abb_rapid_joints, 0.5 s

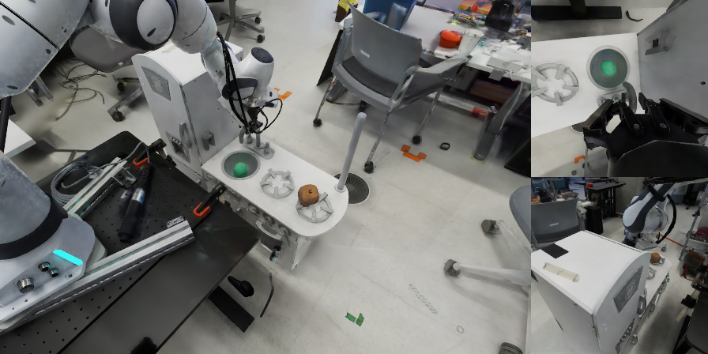R joints 5 65 1 -83 27 147 -12, 669 114 158, -1 27 -96, 9 96 27, 35. Camera 101 -501 900, 47 41 -78, 67 -74 0
MoveAbsJ [5.5,65.3,1.0,-83.4,27.3,147.4,-12.4], vmax, fine, tool0;
g_MoveTo 34.8;

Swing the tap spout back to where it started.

MoveAbsJ [3.0,66.5,2.8,-82.8,21.7,150.1,-28.0], vmax, fine, tool0;
g_MoveTo 23.9;
